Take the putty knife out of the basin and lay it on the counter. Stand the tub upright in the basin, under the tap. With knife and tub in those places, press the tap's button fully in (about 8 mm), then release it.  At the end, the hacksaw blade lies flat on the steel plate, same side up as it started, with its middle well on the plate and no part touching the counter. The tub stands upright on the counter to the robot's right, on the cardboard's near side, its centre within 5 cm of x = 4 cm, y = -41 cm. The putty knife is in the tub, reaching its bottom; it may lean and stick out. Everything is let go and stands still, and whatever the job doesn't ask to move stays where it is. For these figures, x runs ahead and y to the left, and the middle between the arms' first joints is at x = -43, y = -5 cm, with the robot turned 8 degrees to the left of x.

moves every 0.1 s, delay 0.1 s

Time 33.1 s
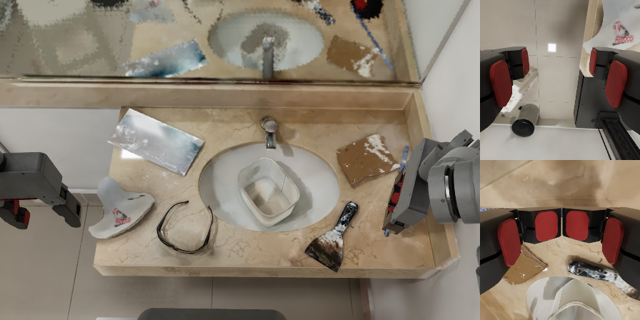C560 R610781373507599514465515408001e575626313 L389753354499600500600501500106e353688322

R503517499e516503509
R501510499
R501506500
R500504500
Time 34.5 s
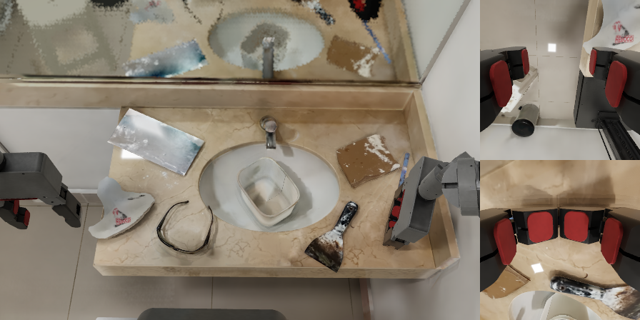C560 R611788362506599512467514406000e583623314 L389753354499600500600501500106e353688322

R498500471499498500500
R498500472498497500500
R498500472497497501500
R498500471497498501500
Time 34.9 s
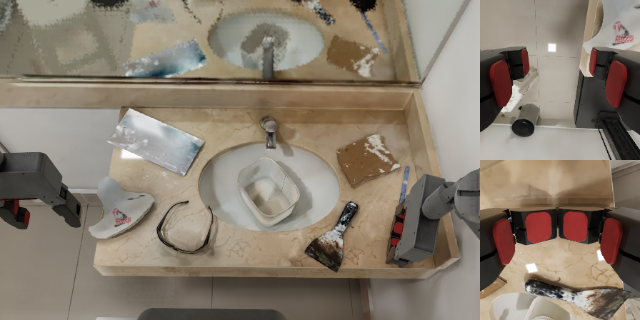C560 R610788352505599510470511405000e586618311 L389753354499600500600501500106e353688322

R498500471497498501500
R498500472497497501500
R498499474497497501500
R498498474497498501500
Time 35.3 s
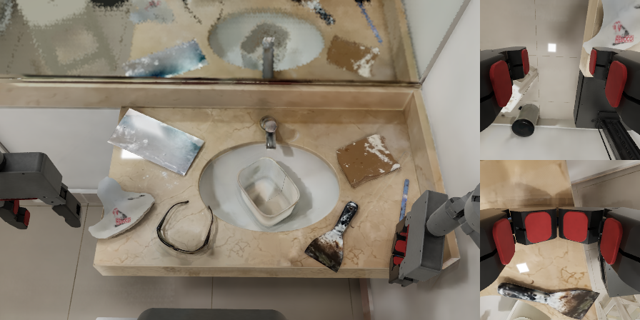C560 R609789339503600505474506404000e589615308 L389753354499600500600501500106e353688322

R499487483
R500476494
R499477499
R500481501
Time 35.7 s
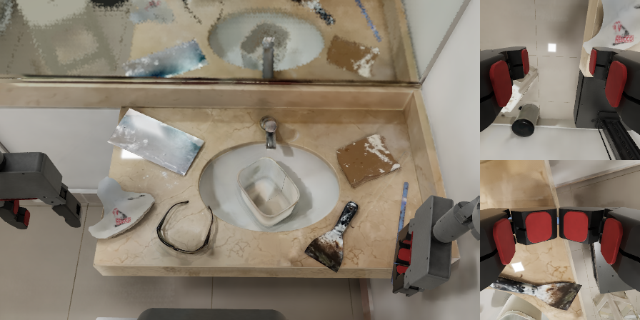C560 R608782333502600503475504403000e587611303 L389753354499600500600501500106e353688322

R499490501e500495492
R499498500e505498498
hold
hold
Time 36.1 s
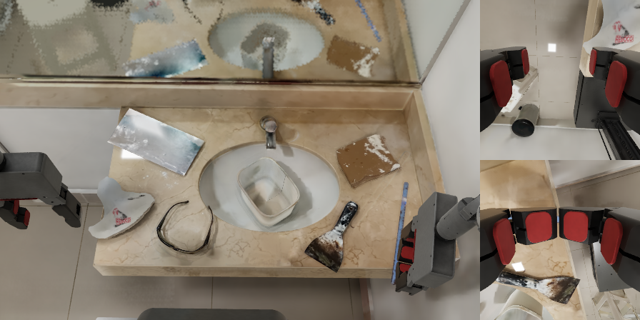C560 R609779333502600503475504403000e585609300 L389753354499600500600501500106e353688322

hold
R501503506
R503506513
R504510522502501499500
R505513528503502499500
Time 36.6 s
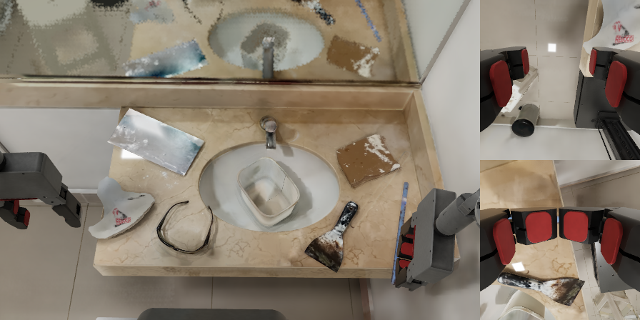C560 R610781338503600504475505403000e586612303 L389753354499600500600501500106e353688322

R505514525502502500500
R504515522502502500500
R502513513
R501510505
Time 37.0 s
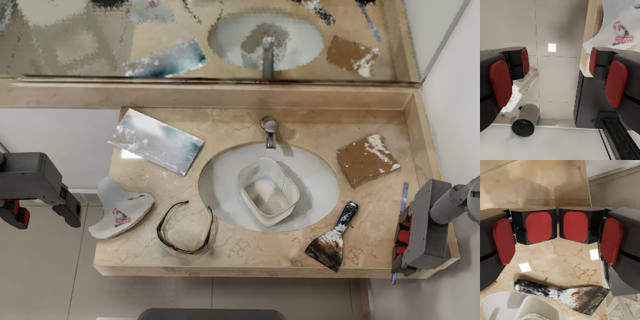C560 R611787348503600507472508404000e589616309 L389753354499600500600501500106e353688322

R501507502
R500505500
hold
hold
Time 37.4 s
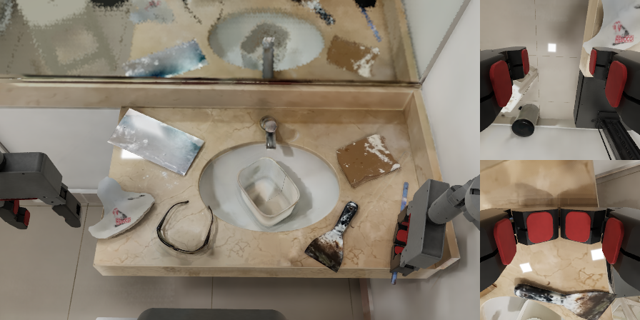C560 R612789348503600507472508404000e590618311 L389753354499600500600501500106e353688322

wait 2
R499500497
R498500493
R497500488
R496500485
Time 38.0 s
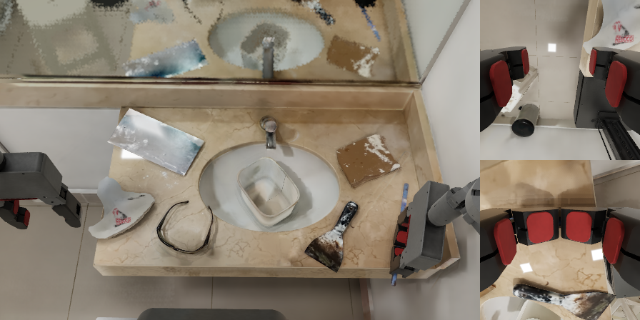C560 R611789346504600508472509404000e591617310 L389753354499600500600501500106e353688322

R496498486
R496497487
R498487492
R500475498
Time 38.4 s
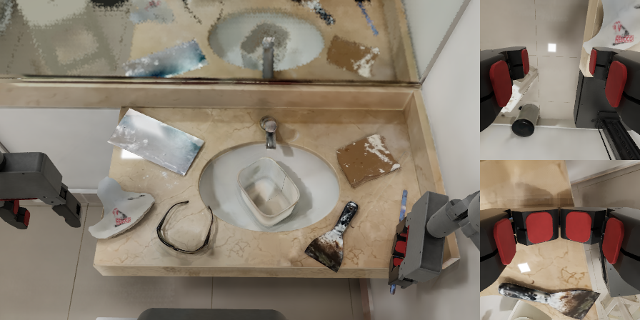C560 R609788340503600507472507404000e592614307 L389753354499600500600501500106e353688322

R499477499
R501483501
R500492500
R500498500
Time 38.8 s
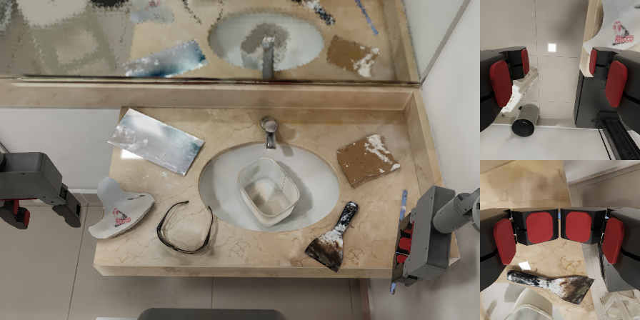C560 R609780340503600507472508404000e586610301 L389753354499600500600501500106e353688322

hold
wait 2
R497492495500500500514
R494485491500500500512
R491482488497496497528
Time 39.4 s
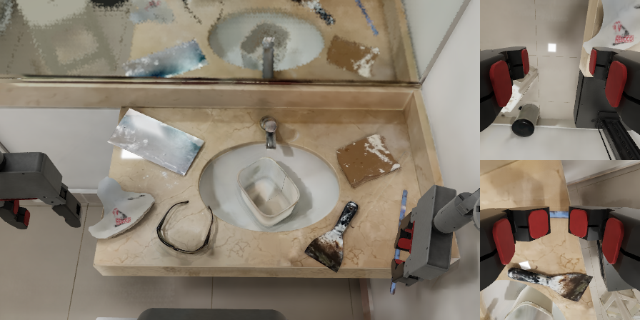C560 R608776338503600507472508404017e581609297 L389753354499600500600501500106e353688322

R490480486495492494527
R491486486492485490517e461506484
R493493489489480487523e464513492
R495495491488478486511
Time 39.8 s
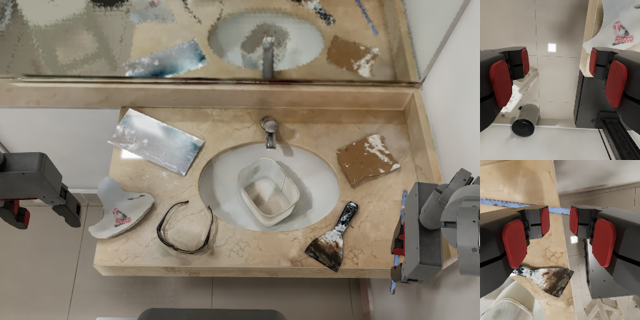C560 R604770333516599498492499400029e566611291 L389753354499600500600501500106e353688322

R495495489488478486524
R495495489489478486512
R495496488488479486520
R495496490488479486513e502507516
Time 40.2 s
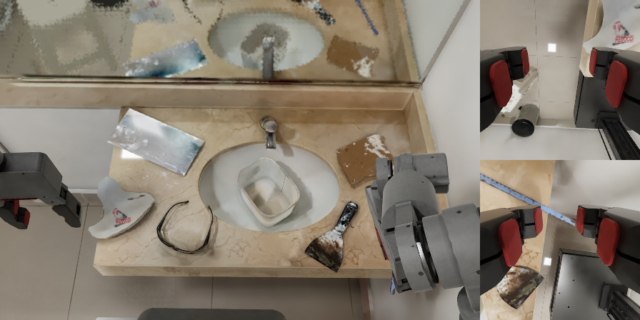C560 R601769328538592489521480404054e557617292 L389753354499600500600501500106e353688322

R495495490488478486519
R493495491488478486513
R496494491488478486522
R497497490488478486511
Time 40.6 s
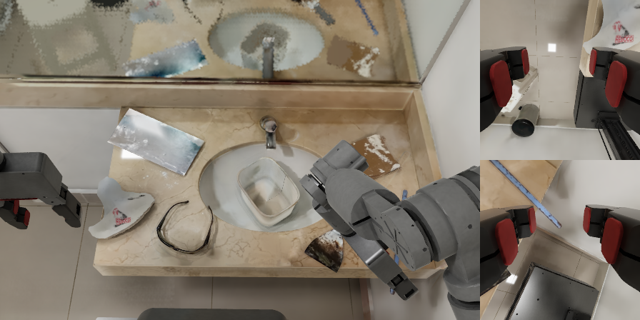C560 R598767323559580489543457421081e557625302 L389753354499600500600501500106e353688322

R497499491488478486519e506541544
R499503493488478486507
R500507497488478486515
R502512498488478486500e506592540
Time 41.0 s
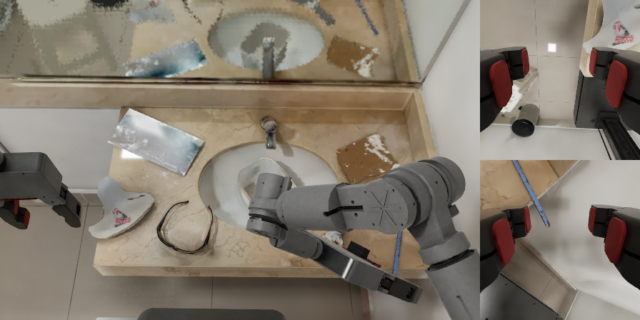C560 R597768320577564499553435446101e559648318 L389753354499600500600501500106e353688322

R503516500488479486508
R505519501488479486500
R506520502488479486500
R505516501490483489500
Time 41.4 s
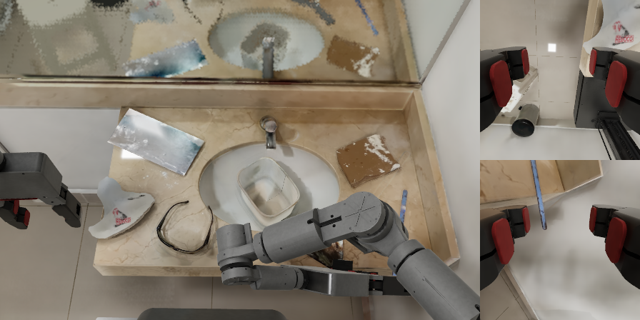C560 R599775321586548515550417476106e560685325 L389753354499600500600501500106e353688322

R504512501494488492500
R502507500497494496500
R500501500
hold
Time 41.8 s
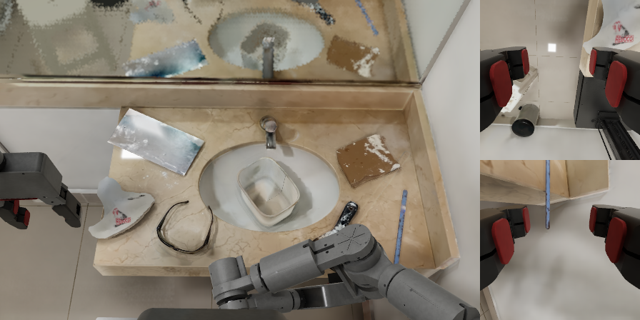C560 R600778321588543521546413486106e561703320 L389753354499600500600501500106e353688322

hold
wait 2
R501505501
R501510503
R502514504500500500493
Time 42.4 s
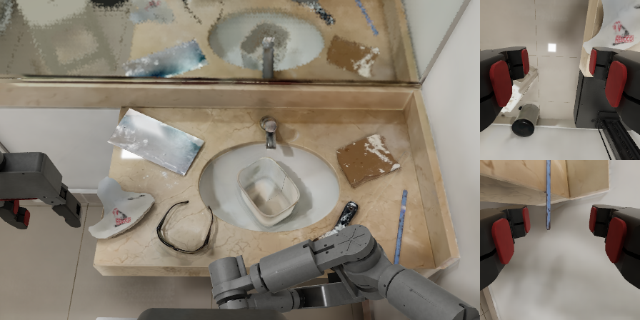C560 R600780321588543521546413486106e561704320 L389753354499600500600501500106e353688322

R504516504500500500493
R505512503500500500488
R506507502500500500490
R505504501500500500491
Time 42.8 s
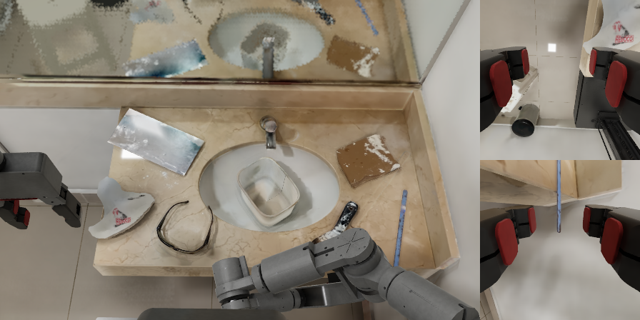C560 R602784323588543521547413486087e561705319 L389753354499600500600501500106e353688322

R504503501500500500484
R502502501500500500496
R501501500500500500480
R501500500500500500490
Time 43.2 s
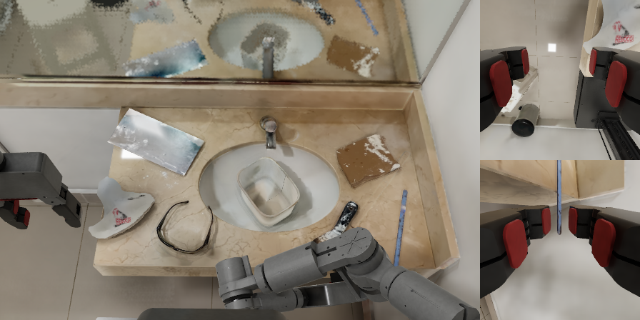C560 R603785323588543521546413486045e562706320 L389753354499600500600501500106e353688322

R501500500500500500493
R501501500500500500487
R501501500500500500481
R501500500500500500491
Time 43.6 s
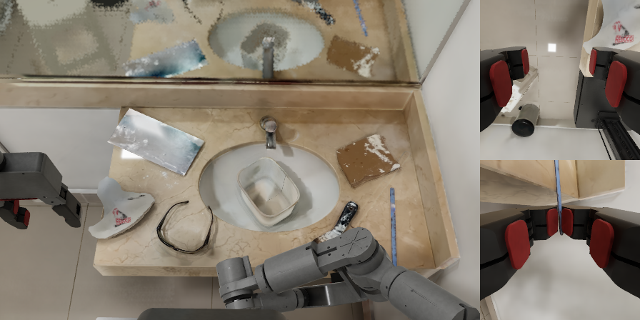C560 R603786323588543521546413486010e563706320 L389753354499600500600501500106e353688322

R501500500500500500489
hold
hold
R501500501
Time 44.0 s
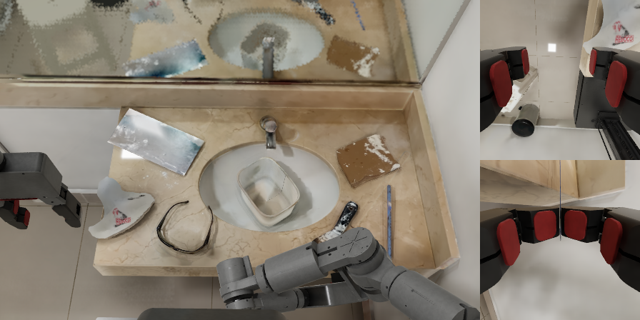C560 R604786323588543521546413486001e563706320 L389753354499600500600501500106e353688322

hold
hold
R501500500
hold
hold
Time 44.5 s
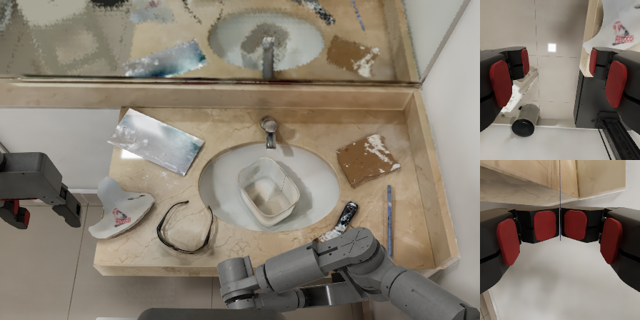C560 R604786323588543521546412486001e563706320 L389753354499600500600501500106e353688322

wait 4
R499492502
R499485504
R498474508501500502500
R496466512501500504500
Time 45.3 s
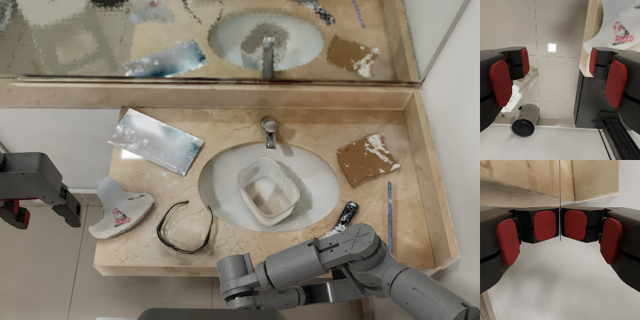C560 R603780325587544522548413486001e565699323 L389753354499600500600501500106e353688322

R494459519502499509500e511443523
R492456522504498513500e516427524
R484459528503492512500
R476466532501487510500
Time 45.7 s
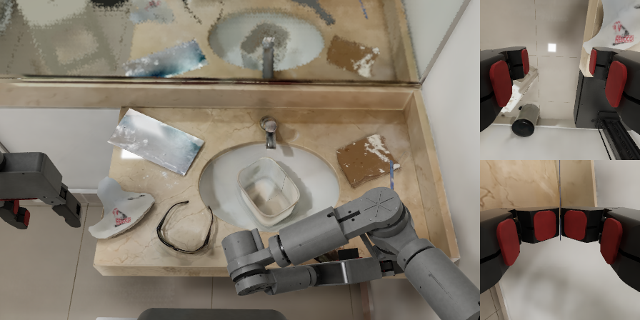C560 R599762335578556528561422486001e569677330 L389753354499600500600501500106e353688322

R467471538501481507500e498442497
R461475541500476505500e494442492
R458476542500475505500
R458478541500475505500
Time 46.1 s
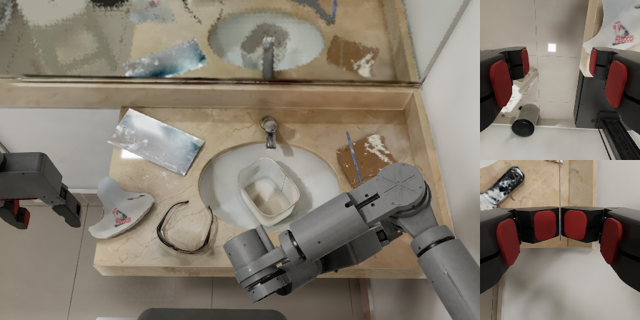C560 R584751351559563551569428508001e571656329 L389753354499600500600501500106e353688322

R458481540500476504500e512456491
R457483540501477503500e513454488
R455490537501478502500
R453493537501479501500
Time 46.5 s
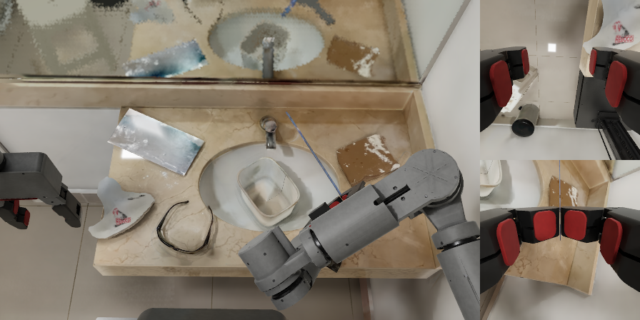C560 R565745368535565568565431532001e575641326 L389753354499600500600501500106e353688322

R451499535501481501500e504480491
R450503535502482500500e498481489
R448510531502483499500
R447512531502484499500
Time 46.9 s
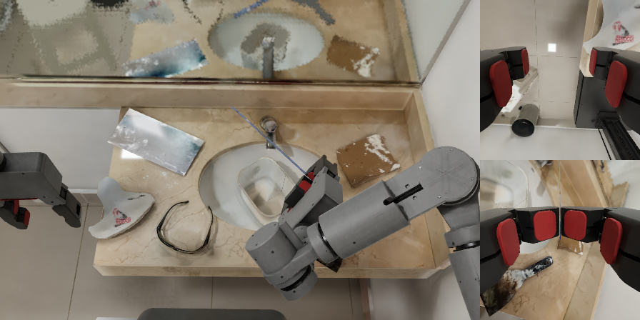C560 R547746381518564575556430546001e577636324 L389753354499600500600501500106e353688322

R447514529502484498500
R447514529502484498500e488508499
R447515529502485498500e489509500
R446515529502485499500
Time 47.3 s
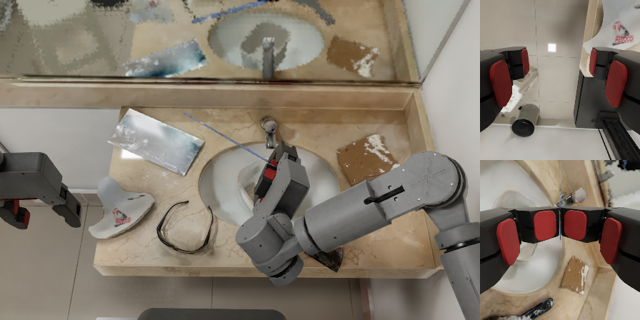C560 R522752396499560580540427556001e572642325 L389753354499600500600501500106e353688322

R450516527502486499500
R453520522502487498500
R460522519502489498500
R465525515502490498500
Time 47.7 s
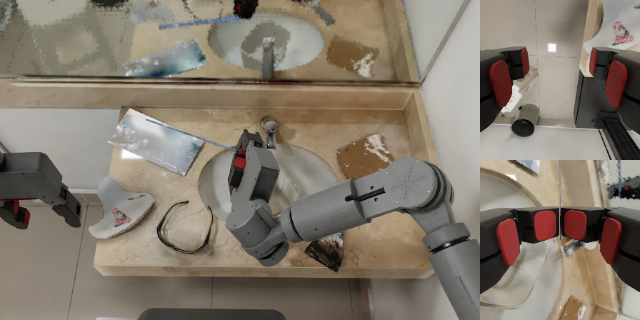C560 R504759405487558580528425559001e569649326 L389753354499600500600501500106e353688322

R470528511502492498500
R473530507502494498500
R480523506502496499500
R485518503501497499500
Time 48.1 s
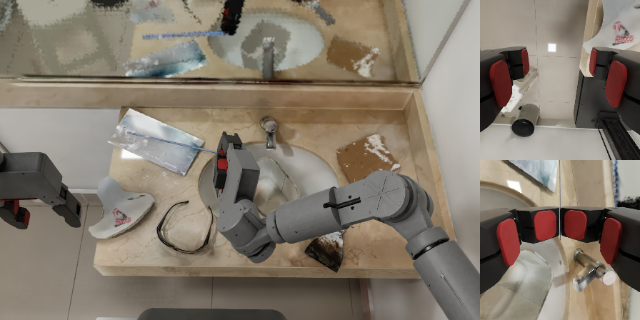C560 R491772410480556580519422560001e563660327 L389753354499600500600501500106e353688322

R492509501
R498503500e502506502
Re503504502
hold
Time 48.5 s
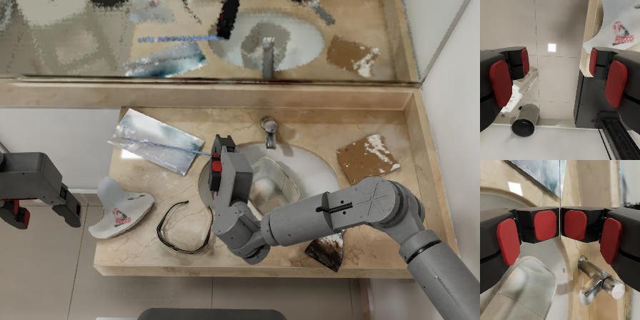C560 R489773411479556580518421559001e562664327 L389753354499600500600501500106e353688322

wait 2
R500502499
R500504500500501498500
R500507500500502496500
R500509499499503495500
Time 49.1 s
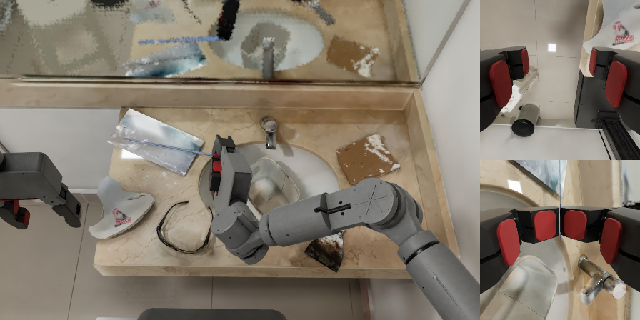C560 R490775411482556581516421559001e561669327 L389753354499600500600501500106e353688322

R499511499498504495500
R500511500499504495500
R502510499499503496500
R502508499499502497500
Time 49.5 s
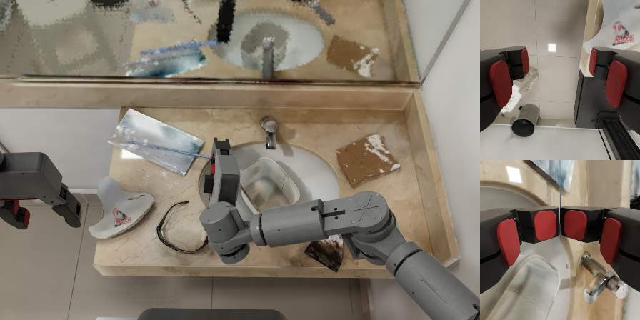C560 R489780410490559580513421560001e562682327 L389753354499600500600501500106e353688322

R501503500
hold
hold
hold
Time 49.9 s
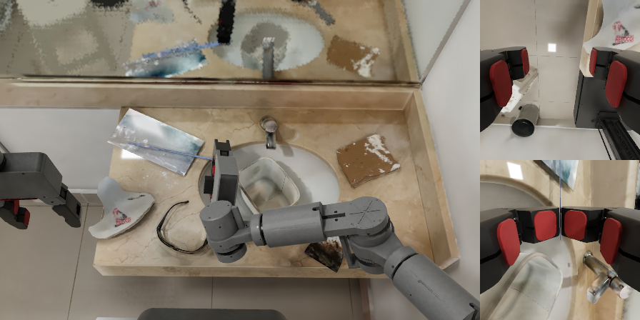C560 R490780411490560580513421560001e562686327 L389753354499600500600501500106e353688322

R500500500500500500514
R500499499500500500511
R501499499500500500532
R501499498500500500528
R500498497500500500527
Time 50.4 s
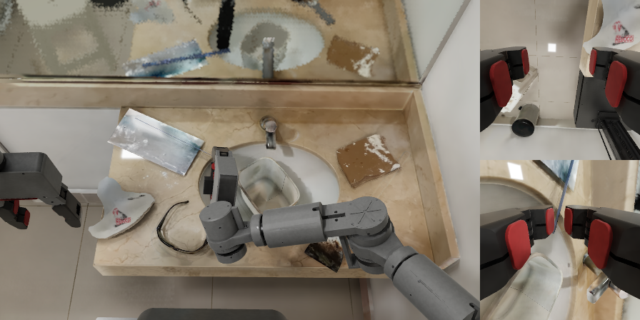C560 R489780410490560580513421560026e562686327 L389753354499600500600501500106e353688322

R500498498500500500540
R501497495500500500521
R502495493500500500540
R504490488500500500518e496478501
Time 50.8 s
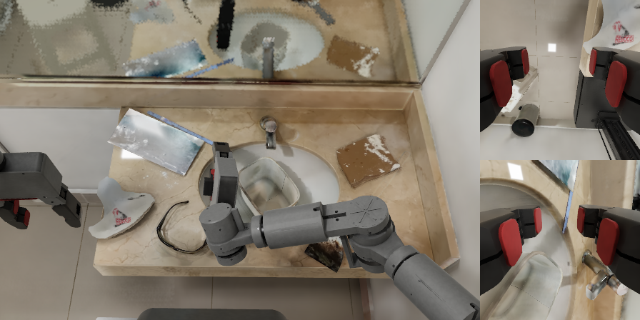C560 R490778408490560580513421560058e563683327 L389753354499600500600501500106e353688322

R505485484500500500533e494469500
R508477480500500500514
R508470478500501500513
R507466480499502501512e497457497
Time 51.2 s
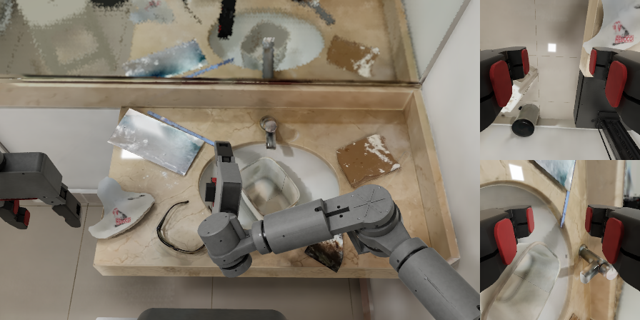C560 R492771401490560580512421560093e562674328 L389753354499600500600501500106e353688322

R507465481497503501517e497450494
R514485482490510505500
R519504484483516509500e511476501
R521515483480519511500e513477502
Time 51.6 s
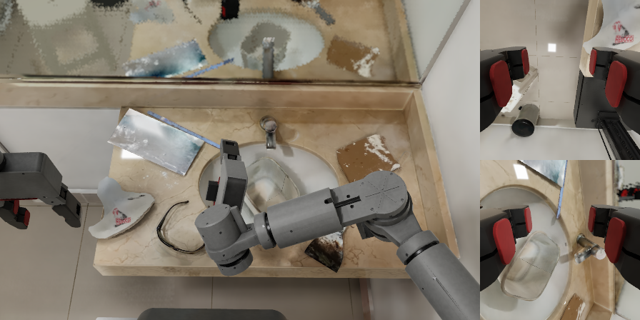C560 R498762392496570571527432568103e565660328 L389753354499600500600501500106e353688322

R522518481479521512506
R522517483479521512500
R523519483478521511500e523488506
R522519482478521511500e524486505
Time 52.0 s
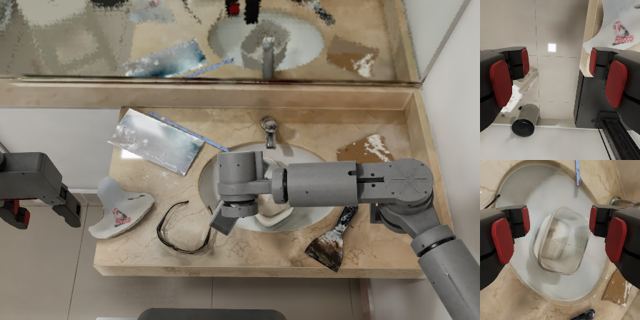C560 R506768386501586550555458572106e572656330 L389753354499600500600501500106e353688322

R521517483479521512500
R517514485483516509500
R512510490488511507500
R506505495494506504500
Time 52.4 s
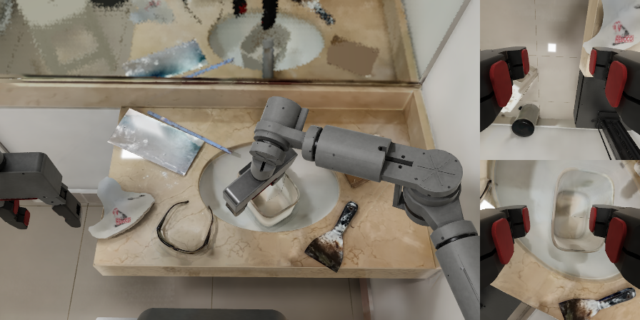C560 R515775381498597526577485562106e581653332 L389753354499600500600501500106e353688322

R501502497e500496499
Re497495498
hold
hold
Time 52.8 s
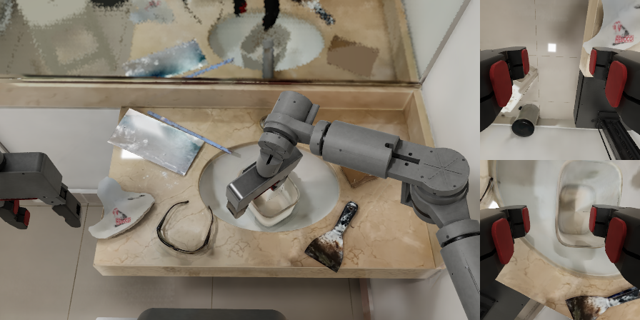C560 R516776380496597522580490559106e583653333 L389753354499600500600501500106e353688322

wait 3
R499507501500500500495
R499515503500500500495
R498526505500500500494
R497534506e484506497
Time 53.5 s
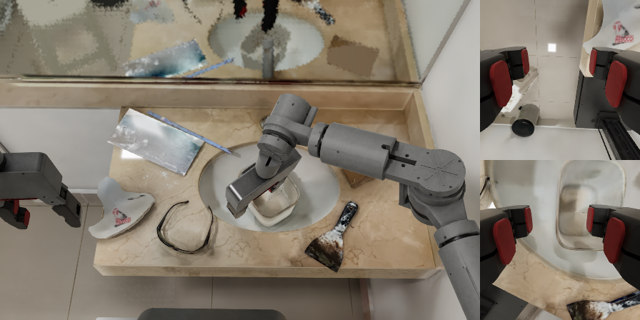C560 R515782381496597522580490559099e581655333 L389753354499600500600501500106e353688322

R497534506500500500484e481504495
R496531505500501500487
R498524504500501500488
R499519504500500500474
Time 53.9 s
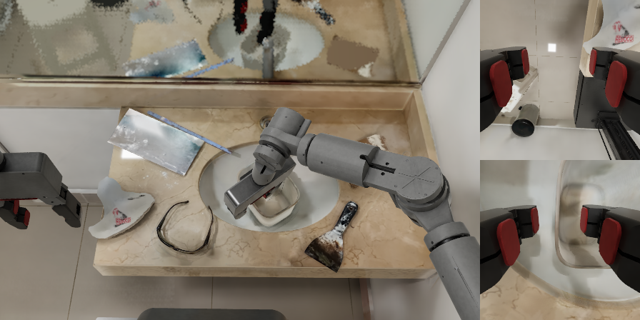C560 R514795383496597522580490559039e576659332 L389753354499600500600501500106e353688322

R499512502500500500492
R500504502500500500488e494497498
R500502500500500500473e495495497
R499501499500500500480
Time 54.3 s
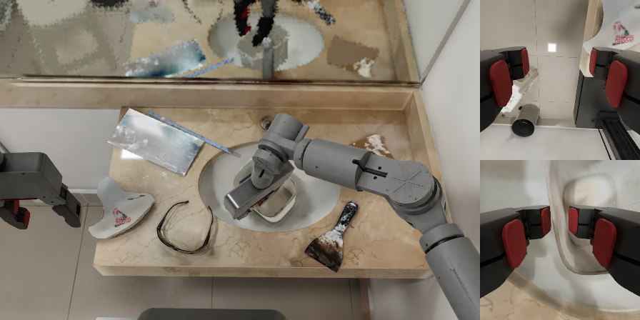C560 R514798384496597522580490559022e575662332 L389753354499600500600501500106e353688322

R500501501500501500496
R500502500
hold
R500501501
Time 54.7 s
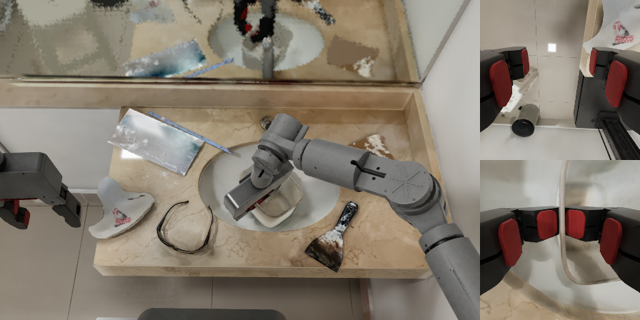C560 R514798384496597523580489559001e574661332 L389753354499600500600501500106e353688322

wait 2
R500501500
hold
R500491496
R501482493
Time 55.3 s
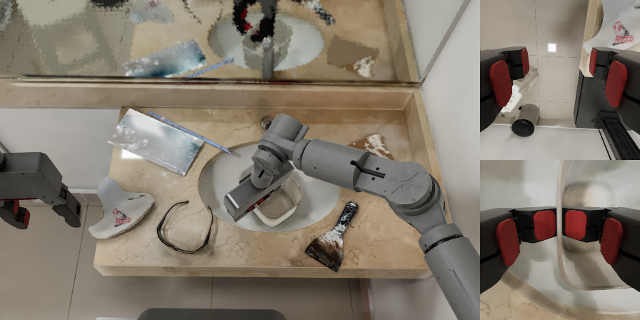C560 R514798384497597523580489559001e574661332 L389753354499600500600501500106e353688322

R502483493
R502486495
R501493498
Re498494498
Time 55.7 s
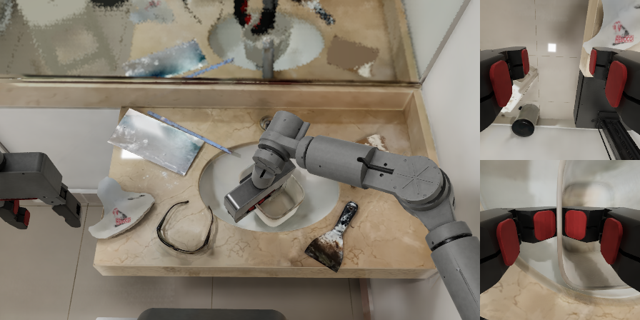C560 R514792382497597523580489559001e576656331 L389753354499600500600501500106e353688322

Re498495498
hold
hold
hold
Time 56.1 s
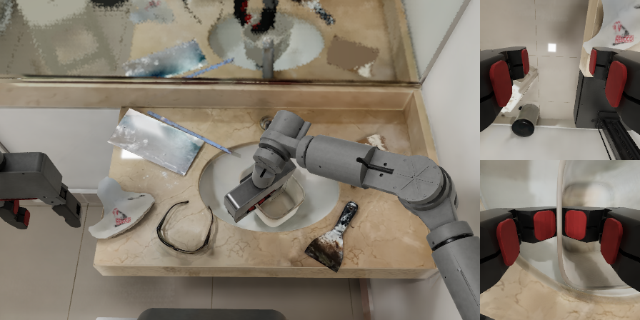C560 R514792381496597522580489559001e575654331 L389753354499600500600501500106e353688322

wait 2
R499492494
R498485488
R499467488499501500499
R500452488
R503443493
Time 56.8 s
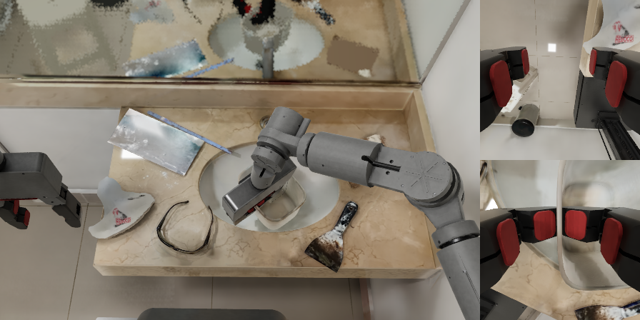C560 R514782377497598522580490559001e577647329 L389753354499600500600501500106e353688322

R505437496
R504448496e505462481
R503462497e501469482
R501479500
